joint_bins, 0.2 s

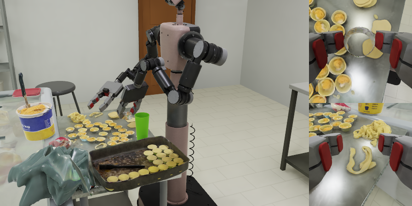R joints -111 58 -124 99 -29 2 -138, 510 -230 55, 71 57 -41, 62 -78 -3, 85. L joints -110 -94 152 -115 -21 94 -1, 358 30 87, 14 -51 -85, -96 -26 0, 63. Torso joints 205. Base. Camera 814 1849 845, -31 -89 -34, -94 33 0

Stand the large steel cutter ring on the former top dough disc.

128 128 128 128 128 128 128 204 132 129 133 117 119 132 141 150 128 128 128 128
